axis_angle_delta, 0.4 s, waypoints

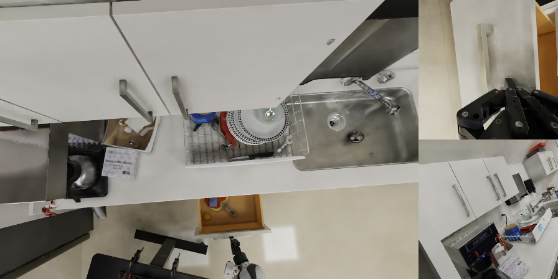R 348 -386 -240, 63 44 -64, 68 8 73, 0. Camera 670 -182 1167, 16 3 -99, 19 -98 1

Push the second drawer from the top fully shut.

position: 8.7 2.2 0.0; rotation: -0.14 0.99 -0.03 2.6; gripper: 0.0
